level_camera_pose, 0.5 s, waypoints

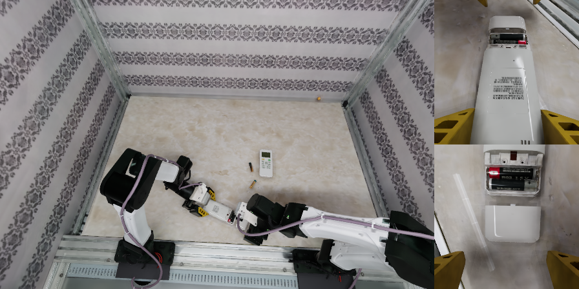R 117 839 187, -37 92 12, 38 3 92, 71. L -36 860 262, 76 53 -37, -43 0 -90, 53. Camera 872, -1 85 53, 100 1 0
R529710297463592512538503592071 L491715316576553463457500410053

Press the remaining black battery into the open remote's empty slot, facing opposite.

R526706300456588520542500591072 L490716317575556464457499410038
